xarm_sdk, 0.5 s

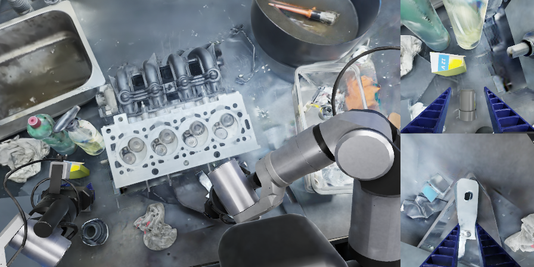R 238 2 74, 4 2 -100, -63 77 -1, 27. L 353 375 99, 56 -8 -82, -21 -98 -5, 57. Camera 140 71 1034, 30 -6 -95, -20 -98 0
right.set_servo_cartesian([238.5, 1.9, 74.4, -179.5, 2.5, -140.6])
right.set_gripper_position(223)
left.set_servo_cartesian([353.1, 374.5, 99.0, -176.8, -34.7, -14.1])
left.set_gripper_position(465)

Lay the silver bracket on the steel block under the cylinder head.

right.set_servo_cartesian([237.8, 2.7, 70.8, -179.6, 2.3, -140.7])
right.set_gripper_position(378)
left.set_gripper_position(478)
